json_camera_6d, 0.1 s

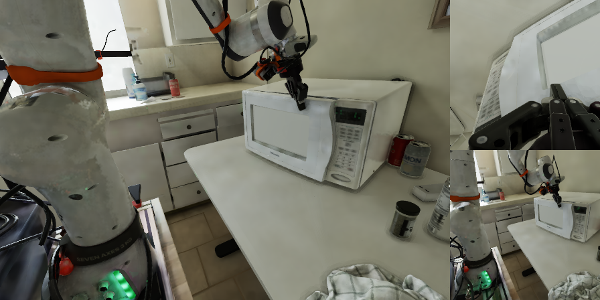R 255 -145 705, 41 81 42, -9 -42 90, 0. Camera 468, -9 -91 -42
{"arm": {"position": [0.255, -0.145, 0.705], "rotation": [-0.907, 0.411, 0.096, -0.095, -0.421, 0.902], "gripper": 0.000}}

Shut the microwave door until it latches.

{"arm": {"position": [0.280, -0.155, 0.720], "rotation": [-0.902, 0.421, 0.094, -0.094, -0.406, 0.909], "gripper": 0.000}}
